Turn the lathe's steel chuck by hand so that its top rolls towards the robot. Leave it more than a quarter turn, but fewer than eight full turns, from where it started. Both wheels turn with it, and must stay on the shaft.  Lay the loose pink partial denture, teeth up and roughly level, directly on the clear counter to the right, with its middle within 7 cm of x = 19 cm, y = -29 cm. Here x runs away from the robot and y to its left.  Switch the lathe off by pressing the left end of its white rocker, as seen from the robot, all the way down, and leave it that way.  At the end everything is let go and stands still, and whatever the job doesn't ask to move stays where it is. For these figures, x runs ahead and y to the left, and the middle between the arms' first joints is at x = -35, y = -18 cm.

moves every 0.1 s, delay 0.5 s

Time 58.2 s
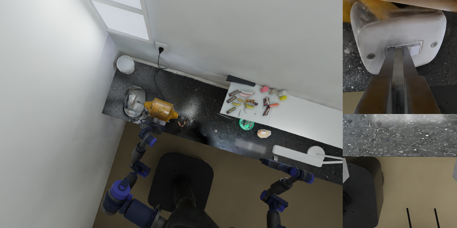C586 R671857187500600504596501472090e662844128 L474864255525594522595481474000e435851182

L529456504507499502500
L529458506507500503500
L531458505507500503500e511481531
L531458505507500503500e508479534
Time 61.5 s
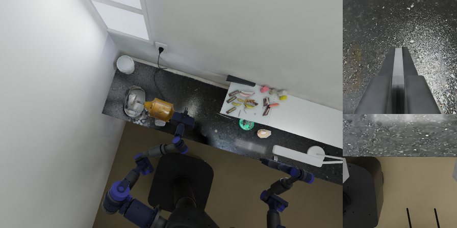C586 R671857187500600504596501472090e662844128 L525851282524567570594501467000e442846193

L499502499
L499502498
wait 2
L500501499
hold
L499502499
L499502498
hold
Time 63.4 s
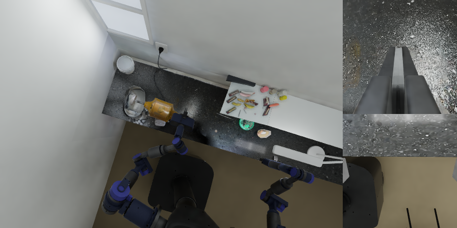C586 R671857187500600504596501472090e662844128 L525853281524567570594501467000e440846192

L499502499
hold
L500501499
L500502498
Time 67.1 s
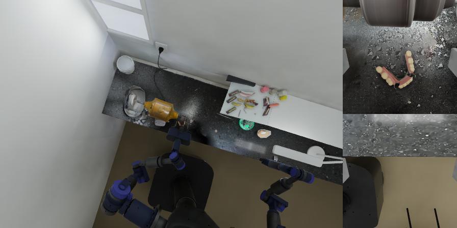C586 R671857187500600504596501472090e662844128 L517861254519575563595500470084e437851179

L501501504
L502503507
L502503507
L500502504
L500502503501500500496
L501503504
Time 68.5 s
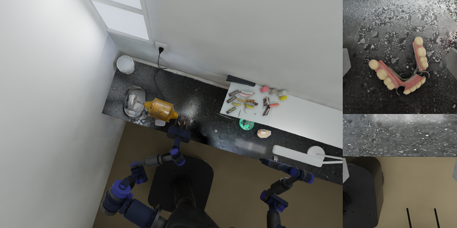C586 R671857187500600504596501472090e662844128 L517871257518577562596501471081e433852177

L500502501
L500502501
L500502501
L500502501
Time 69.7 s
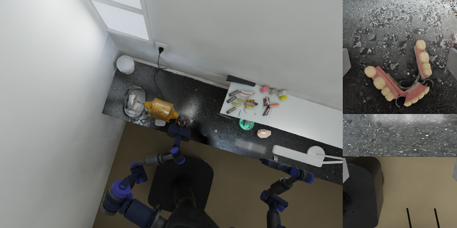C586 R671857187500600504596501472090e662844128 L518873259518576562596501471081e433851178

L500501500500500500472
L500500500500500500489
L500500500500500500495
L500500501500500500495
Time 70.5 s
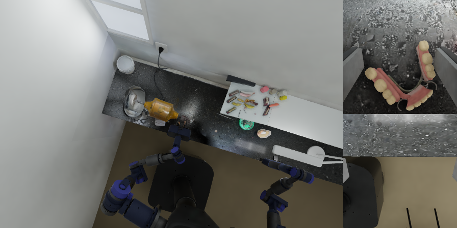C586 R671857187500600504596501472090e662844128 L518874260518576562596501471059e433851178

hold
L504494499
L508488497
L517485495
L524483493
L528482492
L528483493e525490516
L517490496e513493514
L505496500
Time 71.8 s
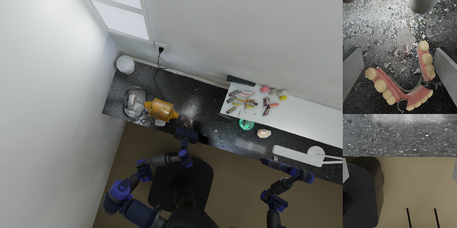C586 R671857187500600504596501472090e662844128 L531865256518577562596500471059e445848182

L536504496499509501500e514494507
L565508492499516501500e526489512
L586508488500521499500e534484515
L593509483500523499500e538480516
L590508481500522499500e539477515
L578506482501519499500e536477513
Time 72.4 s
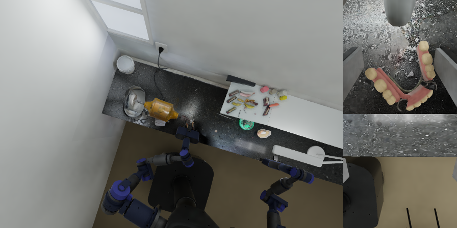C586 R671857187500600504596501472090e662844128 L534865256519577561595501468059e448847184

L559502485501514499500e528480510
L535500491500508500500e518487506
L514499497500503500500e508494502
L503499500
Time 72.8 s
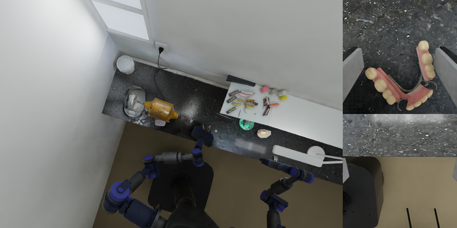C586 R671857187500600504596501472090e662844128 L569870250537577551581501441059e460841190

hold
hold
hold
L500501500
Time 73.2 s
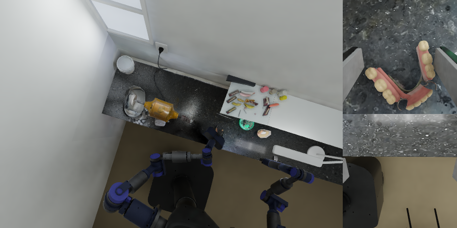C586 R671857187500600504596501472090e662844128 L590872245546577545569500428059e471834193

L500502500
L500503500e495496513
L500503500e494494517
L499502502
L500502501
L500502500
L500502500e496494514
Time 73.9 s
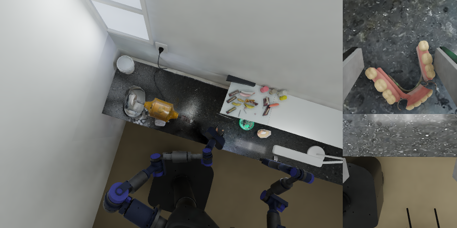C586 R671857187500600504596501472090e662844128 L591872244546577544569500428059e471833194

L500503500e495493517
L499502503
L500502500
L500502500
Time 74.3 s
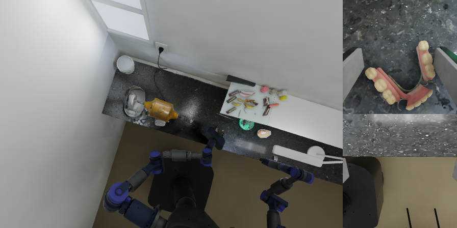C586 R671857187500600504596501472090e662844128 L591873244546577544569501427059e470832198

L500503500e497495510
L500503500e497494512
L500500500
L500500500
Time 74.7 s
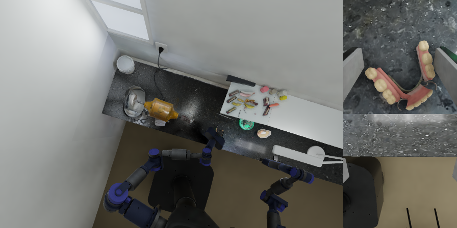C586 R671857187500600504596501472090e662844128 L591874244546577545569501427059e469830202

hold
hold
L500501500500500500522
L500500500500500500522
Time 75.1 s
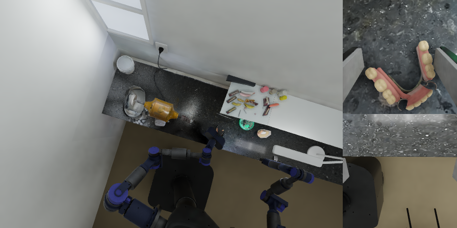C586 R671857187500600504596501472090e662844128 L591874245547576545569501427059e468829205

L500500500500500500508
hold
hold
hold
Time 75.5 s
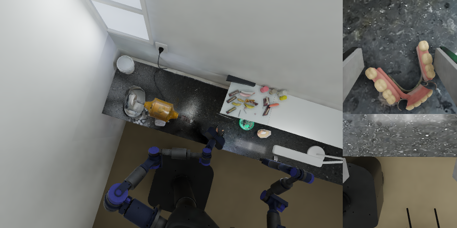C586 R671857187500600504596501472090e662844128 L591874245547576545569501427065e468828205

L498491498
L496482496
L492475493
L489472490
L486468487e494494513
L484463485e495492515
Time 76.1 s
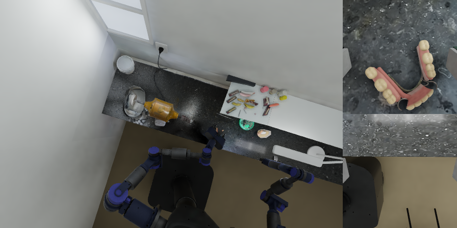C586 R671857187500600504596501472090e662844128 L591874244546576545569501427080e468828205

L490478492
L498495498
hold
hold
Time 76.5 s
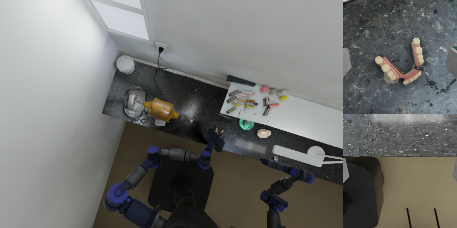C586 R671857187500600504596501472090e662844128 L587863240546577544569500428080e467828206

hold
hold
hold
hold
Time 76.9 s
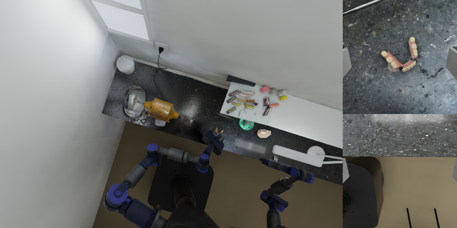C586 R671857187500600504596501472090e662844128 L584856237547576545569501427080e466826210

hold
hold
hold
hold
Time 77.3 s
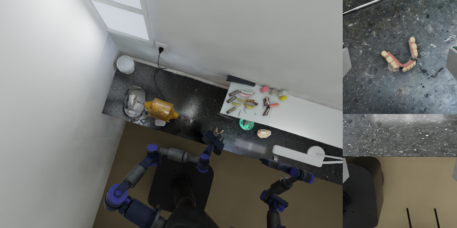C586 R671857187500600504596501472090e662844128 L584856237547576545569501427080e466826210

hold
hold
hold
hold
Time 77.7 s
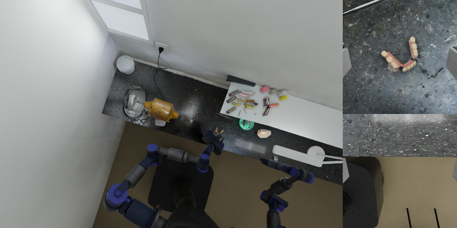C586 R671857187500600504596501472090e662844128 L584856237547576545569501427080e466826210

done
